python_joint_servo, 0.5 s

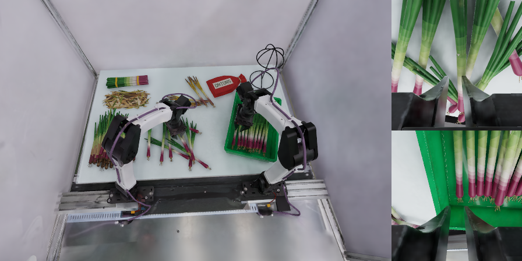R joints 16 92 71 -60 1 35, 273 -208 106, 15 4 -99, -31 -95 -8, 19. L joints -38 108 77 -54 -8 -62, 271 89 53, 15 6 -99, 42 -91 1, 20. Camera -169 13 963, 45 -1 -89, -5 -100 -1
right.servo_j([0.274, 1.607, 1.235, -1.042, 0.011, 0.604])
right.gripper.move(0.019)
left.servo_j([-0.658, 1.891, 1.344, -0.946, -0.139, -1.078])
left.gripper.move(0.020)

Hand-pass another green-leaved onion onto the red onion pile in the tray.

right.servo_j([0.274, 1.607, 1.235, -1.046, 0.006, 0.604])
left.servo_j([-0.657, 1.915, 1.318, -0.913, -0.158, -1.088])
left.gripper.move(0.019)
